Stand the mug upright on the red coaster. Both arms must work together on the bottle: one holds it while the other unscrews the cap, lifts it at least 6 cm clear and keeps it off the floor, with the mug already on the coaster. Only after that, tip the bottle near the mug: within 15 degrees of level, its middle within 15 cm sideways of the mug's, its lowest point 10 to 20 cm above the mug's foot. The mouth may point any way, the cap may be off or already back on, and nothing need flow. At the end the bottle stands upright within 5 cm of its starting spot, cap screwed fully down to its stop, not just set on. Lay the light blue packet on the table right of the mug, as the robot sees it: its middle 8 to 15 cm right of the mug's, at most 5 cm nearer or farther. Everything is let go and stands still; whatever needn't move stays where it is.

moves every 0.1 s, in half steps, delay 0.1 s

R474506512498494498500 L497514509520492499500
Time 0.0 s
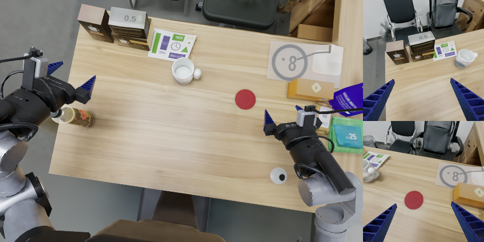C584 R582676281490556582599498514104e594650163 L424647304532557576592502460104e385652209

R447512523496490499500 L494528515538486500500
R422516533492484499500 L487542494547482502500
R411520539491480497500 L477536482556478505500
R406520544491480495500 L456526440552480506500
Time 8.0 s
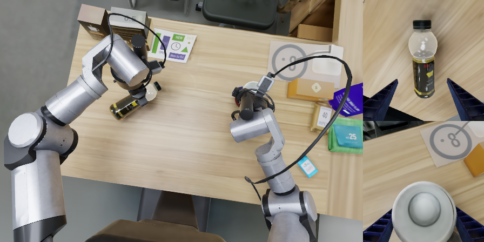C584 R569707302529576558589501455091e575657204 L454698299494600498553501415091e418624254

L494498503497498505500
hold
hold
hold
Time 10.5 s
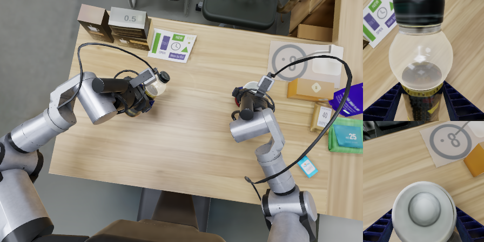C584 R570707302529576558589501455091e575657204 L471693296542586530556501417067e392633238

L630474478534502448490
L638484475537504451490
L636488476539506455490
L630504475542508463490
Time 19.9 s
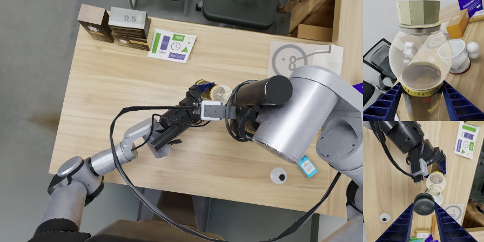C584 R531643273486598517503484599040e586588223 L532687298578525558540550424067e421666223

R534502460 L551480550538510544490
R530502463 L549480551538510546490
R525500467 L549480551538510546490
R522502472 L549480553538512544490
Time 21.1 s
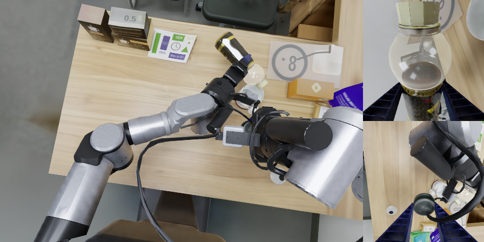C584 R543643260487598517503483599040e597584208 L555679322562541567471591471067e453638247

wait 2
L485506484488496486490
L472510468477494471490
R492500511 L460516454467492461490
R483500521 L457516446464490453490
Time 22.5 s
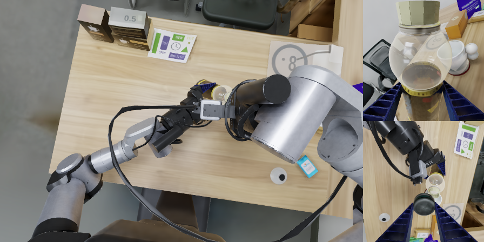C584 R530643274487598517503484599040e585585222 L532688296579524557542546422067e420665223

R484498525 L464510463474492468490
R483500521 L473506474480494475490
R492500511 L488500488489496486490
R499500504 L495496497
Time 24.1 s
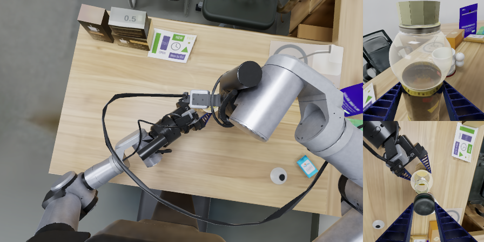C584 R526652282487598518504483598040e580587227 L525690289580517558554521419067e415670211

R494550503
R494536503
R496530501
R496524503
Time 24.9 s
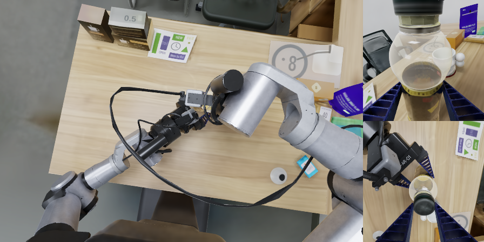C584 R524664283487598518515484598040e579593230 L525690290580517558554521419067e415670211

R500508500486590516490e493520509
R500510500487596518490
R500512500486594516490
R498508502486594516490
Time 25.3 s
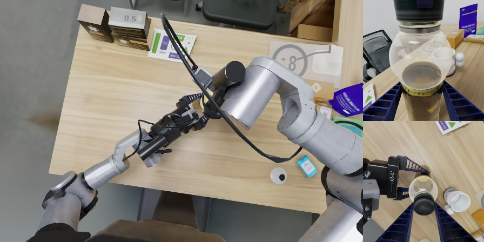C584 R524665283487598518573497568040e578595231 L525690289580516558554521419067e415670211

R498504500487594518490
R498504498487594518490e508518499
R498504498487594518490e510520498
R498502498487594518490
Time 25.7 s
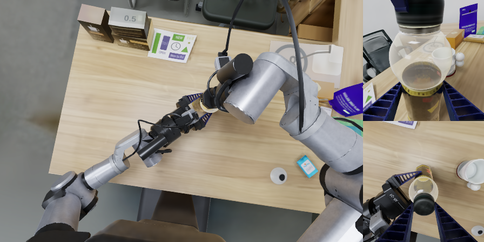C584 R524665284487598518599512502040e579596230 L525690289580517558554521419067e415670211

R498502498487594518490
R498502498487594518490
R498502498489594518490
R498502498490576514490
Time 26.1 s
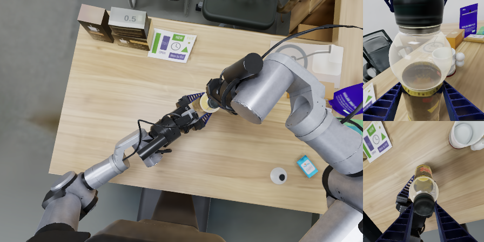C584 R524665284488598517573521435040e581598229 L525690290580517558554521419067e414670211

R498502498492556511490e508516497
R498502500495530507490e506518499
R498502500498508502490
hold
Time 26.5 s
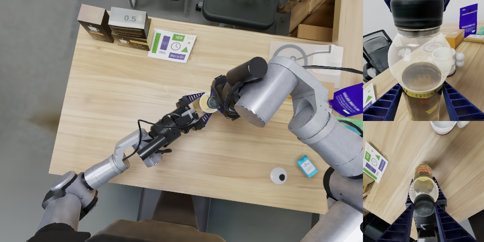C584 R524665283487598517547521414040e582599228 L525690290580517558554521419067e414670211

hold
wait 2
R498500500500500502523
R498500500500500502523
R498500500500500500519
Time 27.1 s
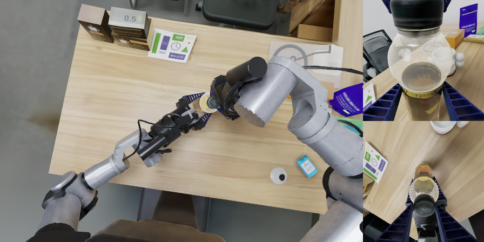C584 R524666284487598517547521414050e582599228 L525690289580516558554521419067e415670211

L498504500
L498504500
L498504500
L498504500
R507468493
R514436486
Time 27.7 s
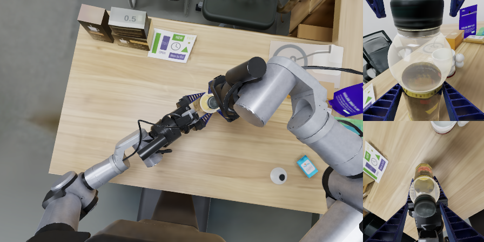C584 R524665283487598517547521414061e583599228 L525689289580516558554521419067e415670211

R550434469504482499500
R583452452505466495500
R608476444505462493500 L461500498498498500490
R606490440505458493500 L424500494498494498490
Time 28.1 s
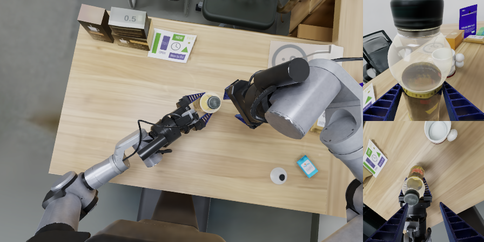C584 R537654276487598517561522424061e591594219 L524690289580517558554521419067e413670210

R608520440503460491500 L393496493495490497490
R602540443503458491500 L385492491495488495490
R598558441503458493511e545514416 L375492494497488494490
R596562444505460493511e539508415 L377494490495488495490
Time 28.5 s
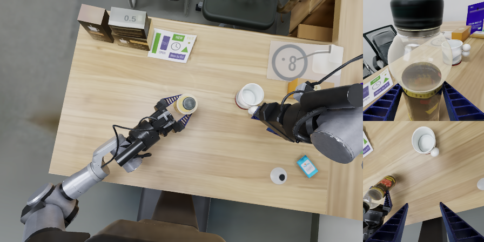C584 R559658264487598516583520448063e603593202 L502690288576517563560518422067e399665201

R596566444503460493506 L375494492495488497490
R596566444503460491500 L377492492495488495490
R596568442503460491500 L375494492495488495490
R597568439501460492500 L377496490495488497490
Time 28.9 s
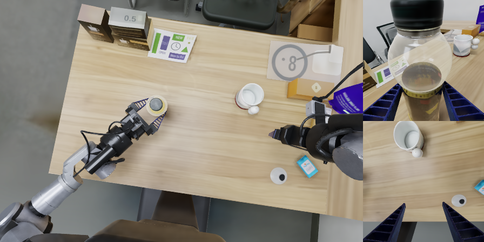C584 R579671254488598517596516478071e608592186 L476689286571518568567513427067e384656190

R597568439501460494500 L377496492497488496490
R600566441503460493500 L377496492497488496490
R601566439503462491500 L371500493495488497490
R599566439503462491500 L371500493495488497490
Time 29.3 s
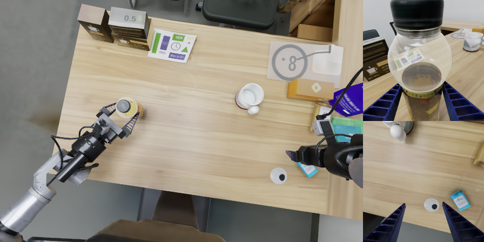C584 R599684243488598516599511511071e609588176 L451689284566517573573510432067e375644182

R599568439503462491500 L371500493496488499490
R601566439501462492500 L371500493494488499490
R600564441501464492500 L371500493493488497490
R594562446503466493500 L371500493495488497490
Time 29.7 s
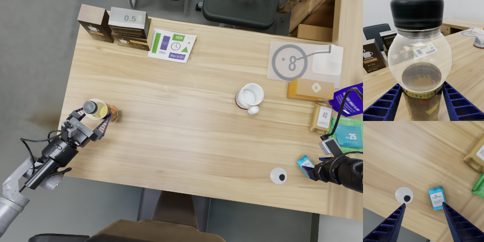C584 R619697232489598515591504542071e609588173 L425688282560519578578506438067e369632178

R575550453501472494500 L377512494496488499490
R563540461501480494500 L384522495496488499490
R531522481502490498500 L410528495498490498490
R509508492 L430532495498492498490
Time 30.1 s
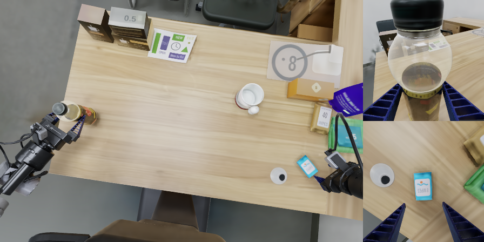C584 R633706224490598514581499558071e610592173 L401691281554520582583503444067e367626178

L467518499
Re501510494 L488504502
Re501510494 L502496502
hold
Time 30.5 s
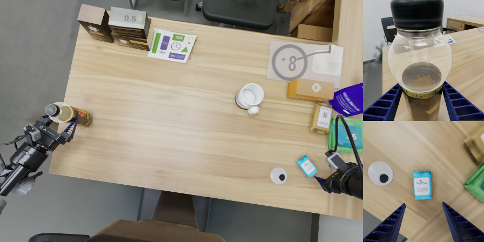C584 R633706224490598515581499559071e610594173 L395695280552521583585502447067e367628179

R501500496
R501502494
R501502496
hold
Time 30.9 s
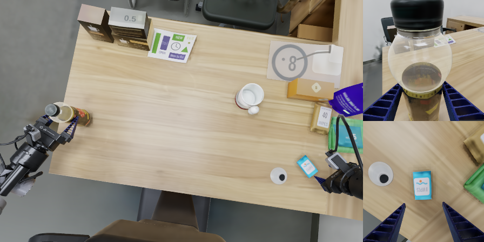C584 R633706224490598515581499559071e610594172 L395695280552521583585502447067e367628179

hold
hold
hold
hold
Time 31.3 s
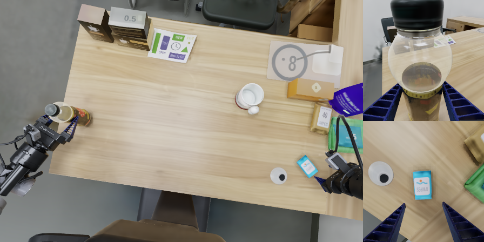C584 R633706223490598515581500559071e610595172 L395694281552520583585502447067e367628179

hold
hold
R496522503 L500504500
R493546507500498500500 L500510500
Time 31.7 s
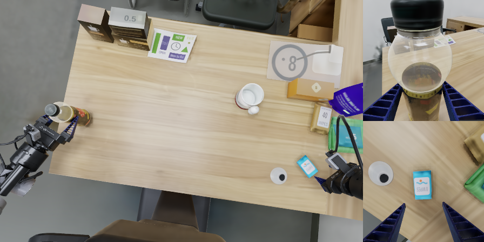C584 R633706223490598515581500559071e610595172 L395694281552520583585502447067e367628179

R488564512 L498514500
R490570514500498500500 L498514498
R492564511 L498512498
R494552511e496562503 L500514498
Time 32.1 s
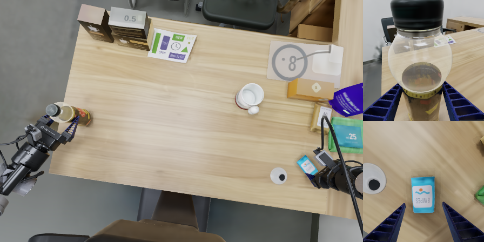C584 R632719225490598514580500560071e611606173 L395696281552520583585501447067e368630179

R499536506e496548499 L500512500
R497526505 L500510500
R503510504500500500464 L500506500498500500537
R499502504500500502465 L500504498498500500537
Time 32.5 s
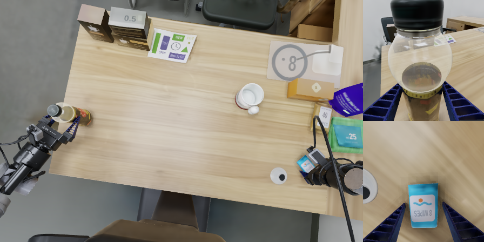C584 R631727226489598514580500560065e610616173 L395698281552520583585501447069e368631180

R500498502500500500478 L498504498498500500531
R500500502500500500491 L498504498498500500511
R498500502502500500491 L498504498
R498500502502500500491
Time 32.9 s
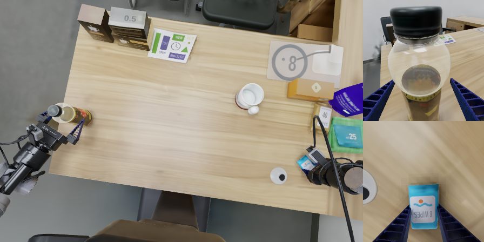C584 R631728227489598514580500561046e610617173 L395698281552520583584501446102e368631180

hold
hold
R497468505500510500490 L489498486
R494436511500518500490 L481494469
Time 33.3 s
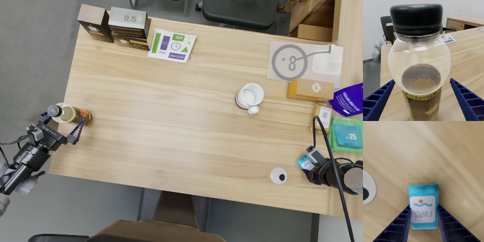C584 R631728227489598515580500561046e610616173 L395698280552521583584501447102e368631180

R480428548500526500490 L468492451
R456440578500534500490 L462490443
R441464609502532500490 L460492442
R438488616502530500490 L463490445
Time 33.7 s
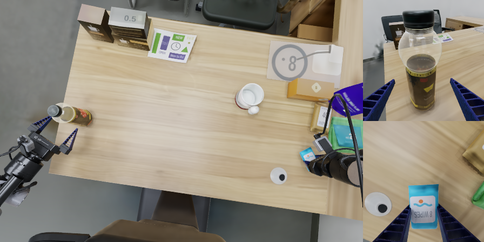C584 R625714238493598516592500539046e610610177 L389696270553521583584500446102e368627175

R431500623502530502490 L468492455
R439496622502532500490 L476494465
R439496622502532500490 L487496482
R439496620502532500490e450550600 L495498495
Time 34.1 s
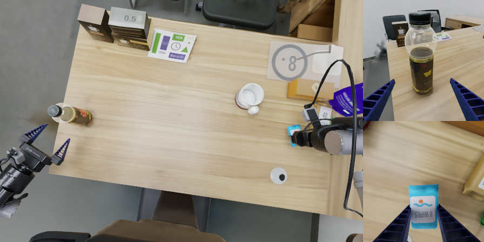C584 R613714259496598517598500519046e607619190 L384695262552521583584500446102e368624172

R442508613500532500490e435548600
R445520608502532502490
R462534579502528500490
R476544553500522500490
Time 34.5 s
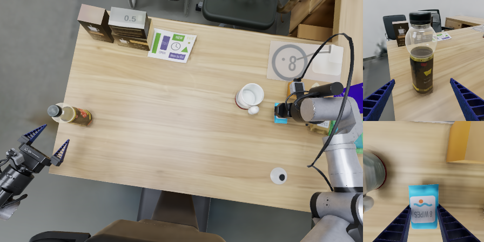C584 R600716282500598518600501495046e595629211 L383695261552521583585500447102e368624172

R494528523498512500490
R501506508
R508498501
hold
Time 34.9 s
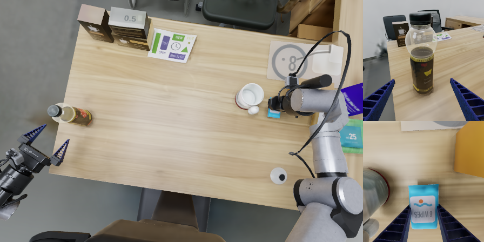C584 R597722289501598517599501485046e586632219 L383695262552521583584500446103e368624172

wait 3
R502508500
R502518500
R498522498
R498522498
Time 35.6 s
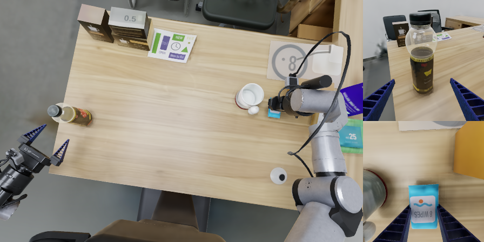C584 R598723289502598518599501485046e585632219 L383695262552521583584501446103e368624172

R500520498
R500516498
R500508500500500498521
R500504500500500498521
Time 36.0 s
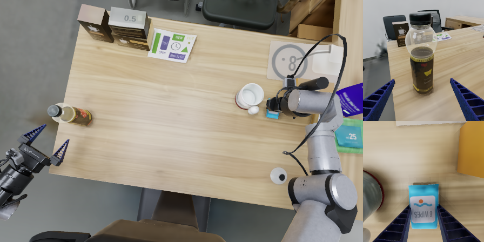C584 R598727288502598518599501485048e583634220 L383695262552521583584501446103e368624172

R498502502500498500514
R496502503
hold
hold
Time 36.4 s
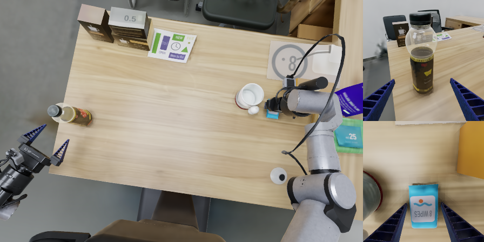C584 R598727288502598517599500486065e583634221 L383695262552521583584501446103e368624172

R497478496
R497454492
R502432489
R496424488
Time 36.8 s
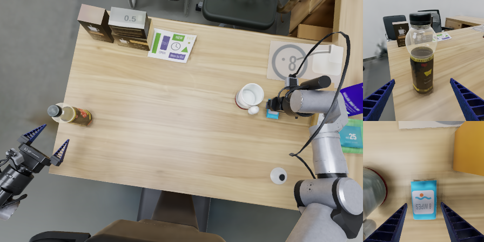C584 R597721288502598517599500485065e587631218 L383695262552521583584501446103e368624172

R498428490
R496438490
R499466494
R500488500
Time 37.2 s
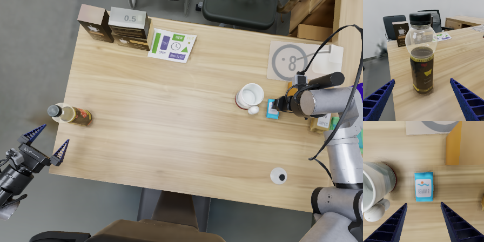C584 R597708285502598517599500486065e594626214 L383695262552521583584501446103e368624172

hold
hold
hold
hold
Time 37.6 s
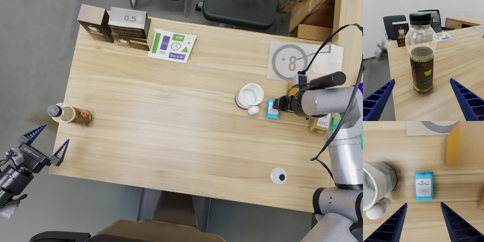C584 R597707285502598517599500486065e594625213 L383695262552521583584501446103e368624172

hold
hold
hold
hold
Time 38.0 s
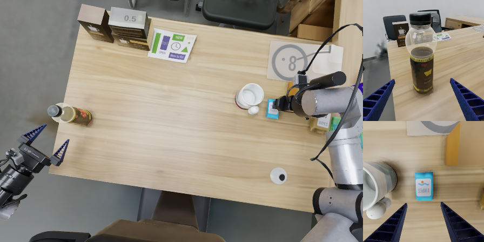C584 R597707285502598517599501486065e594625213 L383695262552521583584501446103e368624172

hold
hold
hold
hold
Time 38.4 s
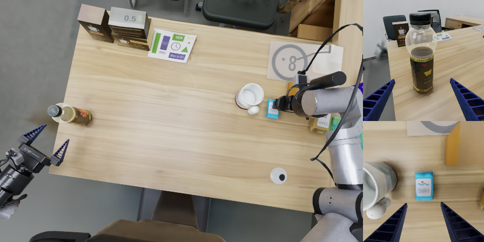C584 R597707285502598517599501486065e594625214 L383695262552521583584501446103e368624172

done
